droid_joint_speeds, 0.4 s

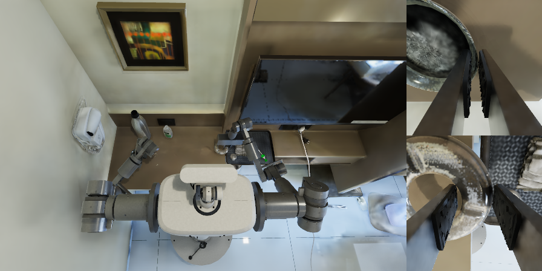R joints 135 -92 -111 -66 15 104 20, 486 -171 60, 6 5 -100, 3 -100 -5, 32. L joints -98 -81 130 -109 5 122 54, 389 434 68, 0 34 -94, -100 0 0, 6. Camera -139 33 1461, 45 -3 -89, -2 -100 2

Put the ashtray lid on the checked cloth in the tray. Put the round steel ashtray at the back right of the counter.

[-0.30, 0.00, 0.90, 0.01, -0.67, -0.14, 0.00, 0.73, 0.00, 0.00, 0.00, 0.00, 0.00, 0.00, 0.00, 1.00]
